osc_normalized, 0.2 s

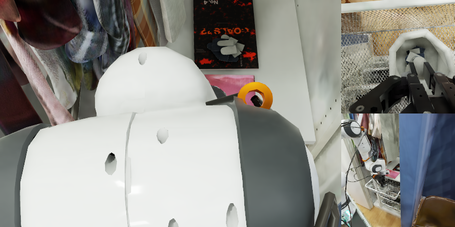R 412 101 -70, -15 -6 -99, -23 97 -2, 17. Camera 149 61 869, 41 15 -90, 31 -95 -2

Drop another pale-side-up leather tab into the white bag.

[0.002, 0.003, 0.008, 0.000, 0.001, 0.003, 1.00]
